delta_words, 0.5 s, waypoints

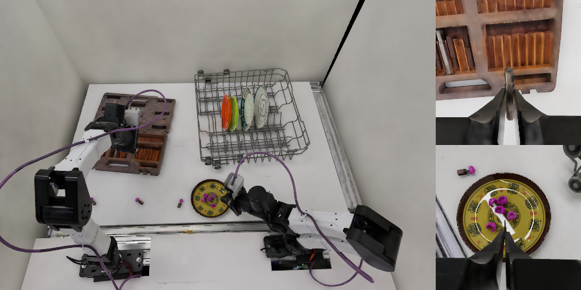R 37 915 342, -78 40 48, 52 0 85, 2. L -300 872 517, 11 89 45, 99 -5 -14, 11. Camera 984, 2 85 53, 100 -2 0

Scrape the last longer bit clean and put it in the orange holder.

R right 1 down 5 near 4 ccw 1 close 2 L left 66 down 38 away 54 tipaway 2 ccw 2 tipleft 2 close 11
